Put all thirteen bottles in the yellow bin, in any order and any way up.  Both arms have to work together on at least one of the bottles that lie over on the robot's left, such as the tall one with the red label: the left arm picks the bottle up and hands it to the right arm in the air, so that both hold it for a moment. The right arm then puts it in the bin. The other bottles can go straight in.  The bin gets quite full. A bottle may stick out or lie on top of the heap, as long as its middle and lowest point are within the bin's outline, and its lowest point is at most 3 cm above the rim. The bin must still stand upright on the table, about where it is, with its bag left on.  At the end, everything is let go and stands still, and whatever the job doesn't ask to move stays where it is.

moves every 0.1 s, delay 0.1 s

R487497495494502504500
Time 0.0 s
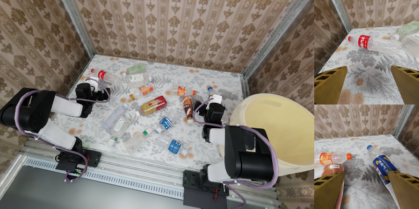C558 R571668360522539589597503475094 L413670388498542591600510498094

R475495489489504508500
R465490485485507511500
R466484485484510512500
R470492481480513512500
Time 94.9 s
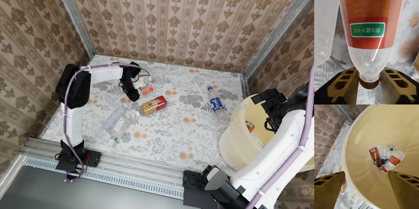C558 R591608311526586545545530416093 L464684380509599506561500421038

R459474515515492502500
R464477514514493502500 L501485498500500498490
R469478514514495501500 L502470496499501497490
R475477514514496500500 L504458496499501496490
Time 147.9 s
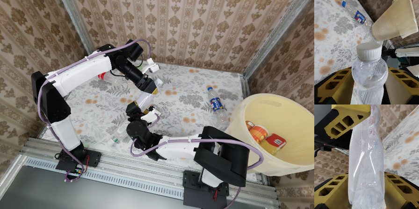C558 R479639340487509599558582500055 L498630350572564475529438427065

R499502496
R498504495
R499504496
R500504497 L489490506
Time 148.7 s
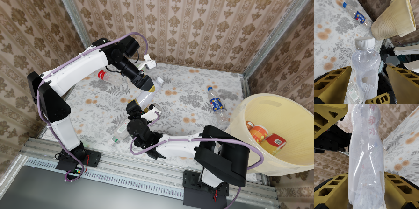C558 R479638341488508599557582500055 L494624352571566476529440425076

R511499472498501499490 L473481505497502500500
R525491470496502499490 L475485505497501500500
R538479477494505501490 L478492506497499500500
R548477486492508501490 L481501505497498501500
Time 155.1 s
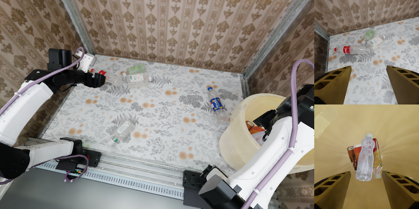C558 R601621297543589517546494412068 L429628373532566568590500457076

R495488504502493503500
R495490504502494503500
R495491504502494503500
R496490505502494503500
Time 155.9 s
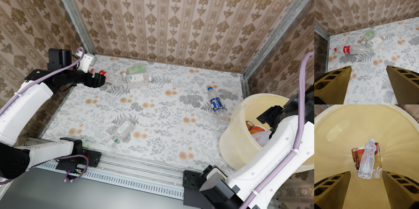C558 R601615298543588522553496415068 L429628373532566568590500457076

R496498503501498503500
R496498503501498503500
R496498503501498503500
R497499502501498503500
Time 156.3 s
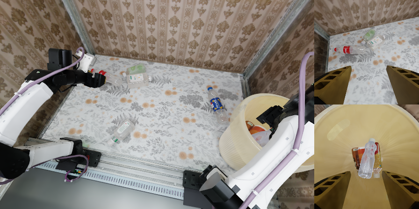C558 R600615299542588523553497415068 L429628373532566568590500457076

R498499502
hold
hold
hold
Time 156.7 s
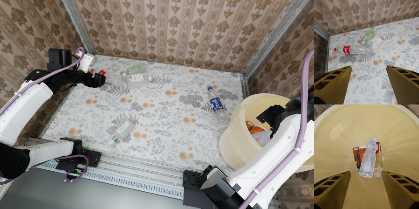C558 R600615299540589524554498416068 L429628373532566568590500457076

hold
hold
hold
R493489503503493499522
R485478506505485498522
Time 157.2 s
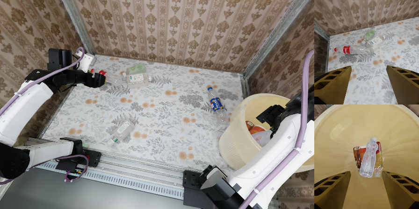C558 R600614299539589524555498417073 L429628373532566568590500457076

R475472509507478496511
R469474511507474496500
R462482511504472496500
R458485511504471494500
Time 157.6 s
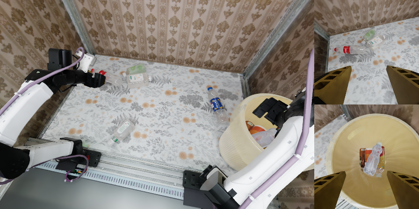C558 R595607302537585536569501428090 L429628373532566568590500457076

R456490510502470493500
R457494508502472493500
R459498507500473493500
R462502507499474493500
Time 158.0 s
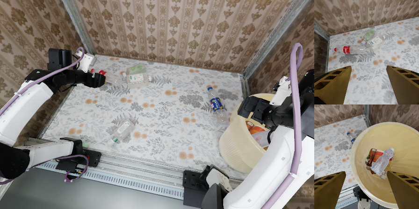C558 R581603306528582550588498453090 L429628373532566568590500457076

R465506505497475493500
R468509504496476492500
R469511503495477492500
R470512503495478491500
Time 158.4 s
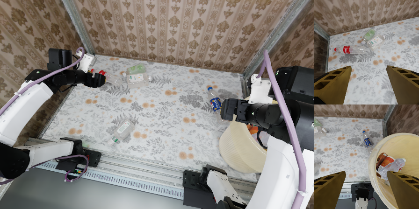C558 R567603309515581557599493484090 L429628373532566568590500457076

R471514503495479492500
R472516503495480492500
R473519503495480493500
R472520505495480493500
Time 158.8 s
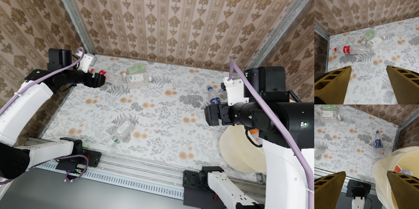C558 R555606310503583555598487515090 L429628373532566568590500457076

R471521507496479493500
R468521509497478493500
R467521512498478494500
R466521514498477495500
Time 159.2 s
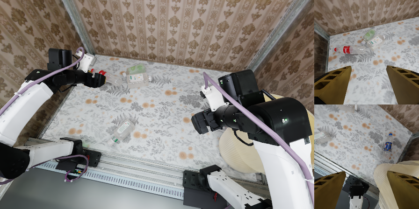C558 R544612309493587549590484541090 L429628373532566568590500457076

R465522516498477495500
R462523516498476496500
R459523514498475497500
R457523513498474497500
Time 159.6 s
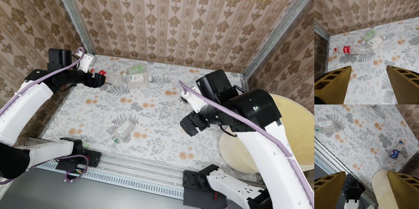C558 R534618312488591541576482562090 L429628373532566568590500457076

R456524512498474498500
R455524510498474498500
R455525509498473498500
R454526509497473499500
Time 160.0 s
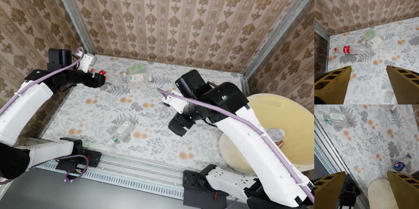C558 R522625315483593532557483581090 L429628373532566568590500457076

R455526508497473499500
R455527507497473499500
R455527506497472499500
R455526505497472499500
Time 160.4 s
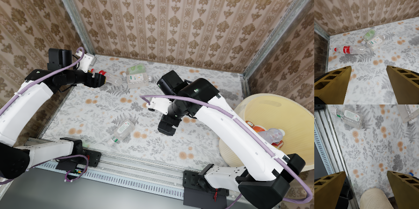C558 R510633317479595521533486593090 L429628373532566568590500457076

R454525505497472499500
R453522505497472500500
R452519506498472502500
R453518505498472502500
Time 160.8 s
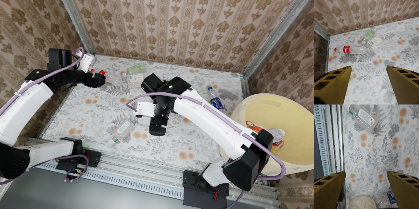C558 R498642319479597509507492599090 L429628373532566568590500457076

R453520504498471501500
R453521503497471501500
R454522502497471501500
R455523500496471501500
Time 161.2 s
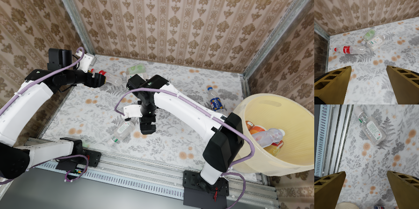C558 R485648322479598500480496598090 L429628373532566568590500457076

R456524499496471501500
R458525497496471500500
R463525495495473499500
R470522492495476498500
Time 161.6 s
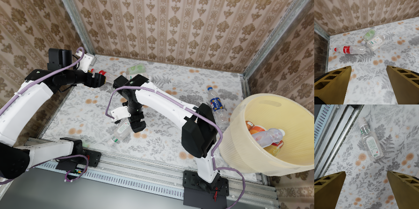C558 R470655325479598494454496589090 L429628373532566568590500457076

R478520489494479497500
R489514486494485497500
R492513486494488497500
R494513486494489496500
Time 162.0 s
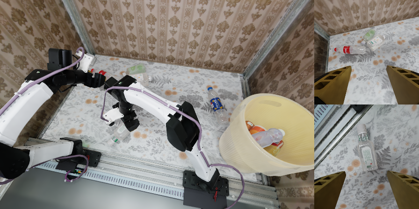C558 R462660327480597490439496579090 L429628373532566568590500457076

R492514487494490497500
R493515486494491496500
R495515485494492496500
R495513486494492496500
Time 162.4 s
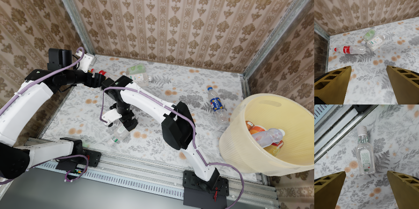C558 R459662327481597488433496574090 L429628373532566568590500457076

R495513487494492496500
R495513487494492496500
R499513486494494496500
R502511484494496495500
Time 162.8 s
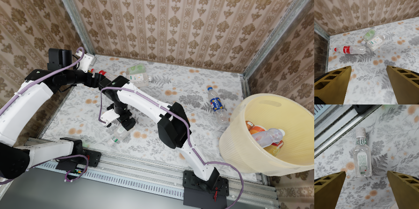C558 R456663328481597487429495570090 L429628373532566568590500457076

R504509484494497496500
R503509485494498496500
R503509486494498496500
R503509486494498496500
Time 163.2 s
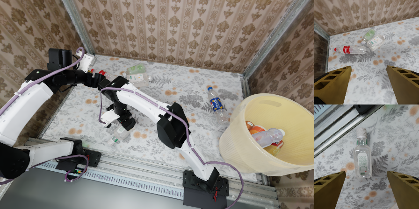C558 R456663327482597486428496569090 L429628373532566568590500457076

R503508488495499496500
R502506491496499497500
R502503495
R501501499
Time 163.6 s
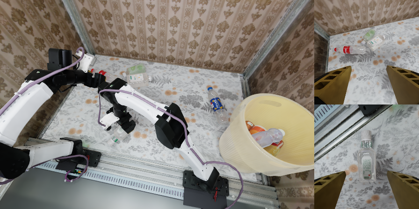C558 R456665324485597482426501568090 L429628373532566568590500457076

hold
hold
hold
hold
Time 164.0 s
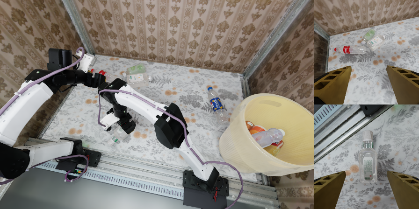C558 R456666323486597481426503568090 L429628373532566568590500457076

hold
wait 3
R499515500500499500500
R497530499500498500500
R495543499500497500500
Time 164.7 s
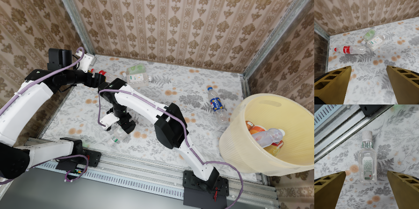C558 R457667323486597480426503567090 L429628373532566568590500457076

R491548499501497502500
R487549500503498504500
R487542499503498504500
R487530501503499504500
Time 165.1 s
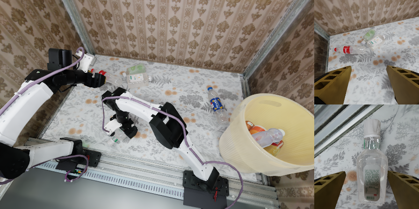C558 R457680321489597478425507566090 L429628373532566568590500457076

R488519503503500505500
R491511503503500504500
R494508501502500503500
R496505500
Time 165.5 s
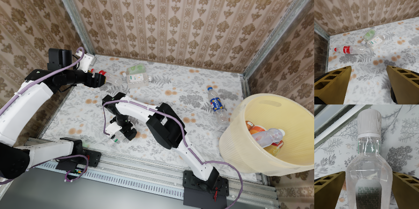C558 R455685322487597480424504565090 L429628373532566568590500457076

R497505499
R498505499
R497504499
R497503499
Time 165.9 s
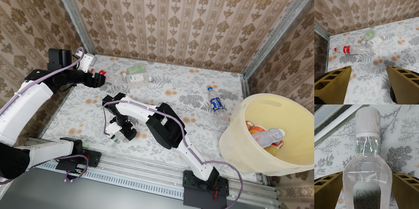C558 R455686322487597480424503565090 L429628373532566568590500457076

R497500499
R498499500501500501460
R499497500500500501460
R500497500500501500460
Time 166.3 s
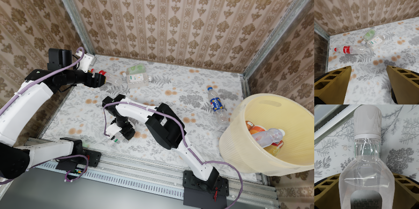C558 R454688322486597481424502565063 L429628373532566568590500457076

R501497500500501500460
R500497500500501500460
R501497500500500500460
R501497500500500500460
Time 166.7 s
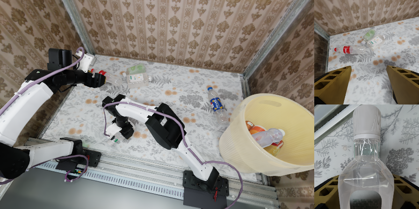C558 R454688322486597481424502565054 L429628373532566568590500457076

R505475501501501500490
R508454502501503500490
R524438501504508500490
R537424503507514501490
R533439501507512500490
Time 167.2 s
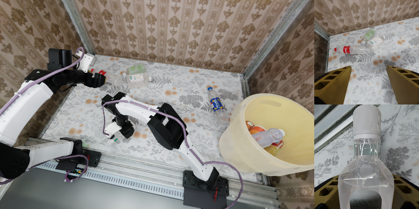C558 R456680320485597481426502567054 L429628373532566568590500457076

R525464505505509498490
R515492506502505496490
R513507504500503493490
R512507504500502494490
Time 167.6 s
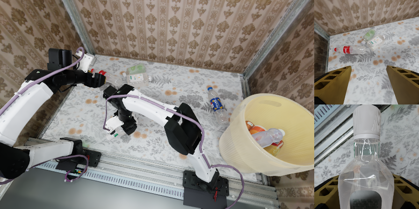C558 R461666320480597487431495572054 L429628373532566568590500457076

R512506505501502494490
R509506504501502495490
R507505503500501496490
R504504501
